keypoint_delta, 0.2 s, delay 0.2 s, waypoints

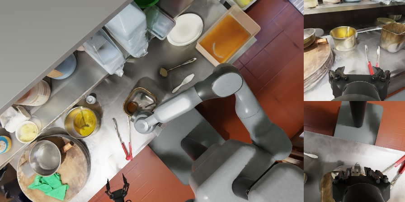R -9 1123 -33, 7 100 0, -55 4 -84, 40. L -207 1149 -349, -28 58 76, 94 0 34, 89. Camera 1319, 0 100 7, 100 0 0

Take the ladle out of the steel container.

R502510500497500496503500504
